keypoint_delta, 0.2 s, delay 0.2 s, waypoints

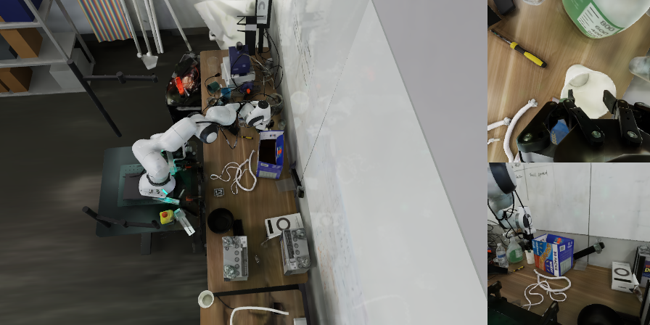R 138 1946 1234, 9 99 6, 90 -10 42, 55. Camera 2053, -1 89 45, 100 1 0

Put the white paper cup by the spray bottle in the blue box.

R495510498493499497502500500
